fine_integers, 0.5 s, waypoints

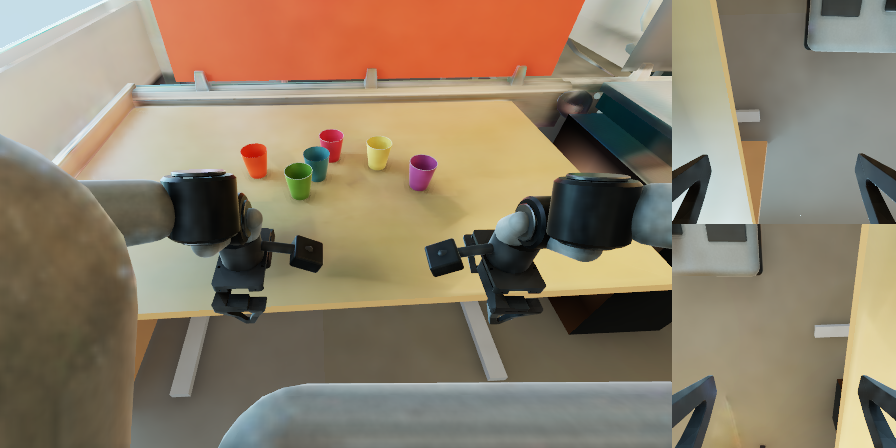R 347 -177 189, 1 -1 -100, 100 1 1, 89. L 350 186 189, -1 1 -100, -100 -3 1, 89. Base. Camera 62 60 634, 70 -1 -72, -1 -100 0
34657,-17693,18856,22060,22217,-32,8925,34989,18647,18881,-22473,21892,225,8947,0,0,0

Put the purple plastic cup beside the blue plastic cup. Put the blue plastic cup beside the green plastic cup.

34656,-17693,18856,22060,22217,-32,8925,34988,18647,18881,-22474,21892,226,8920,2469,221,0
